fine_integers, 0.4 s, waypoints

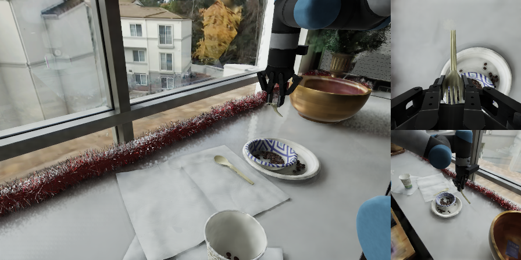R 467 -232 164, -4 -4 -100, -100 -7 4, 24. Camera 175 415 393, 62 -63 -46, -70 -71 3
46661,-23180,16431,22577,-21067,18,2410

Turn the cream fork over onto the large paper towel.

36881,-11386,20150,29232,-14297,-8327,1263
